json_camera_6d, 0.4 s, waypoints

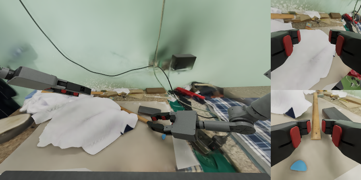R 113 227 673, -74 15 66, 52 -49 70, 49. L -347 18 602, 49 27 83, 87 -7 -49, 106. Base. Camera 608, 0 -82 -58
{"right": {"position": [0.113, 0.227, 0.673], "rotation": [-0.427, -0.860, -0.280, 0.524, -0.487, 0.699], "gripper": 0.049}, "left": {"position": [-0.347, 0.018, 0.602], "rotation": [0.077, -0.961, 0.265, 0.869, -0.065, -0.491], "gripper": 0.106}, "base": [0.000, 0.000, 0.000]}

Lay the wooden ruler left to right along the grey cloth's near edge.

{"right": {"position": [0.113, 0.236, 0.678], "rotation": [-0.426, -0.860, -0.280, 0.522, -0.487, 0.701], "gripper": 0.061}, "left": {"position": [-0.347, 0.019, 0.602], "rotation": [0.077, -0.961, 0.265, 0.869, -0.065, -0.491], "gripper": 0.106}, "base": [0.000, 0.000, 0.000]}
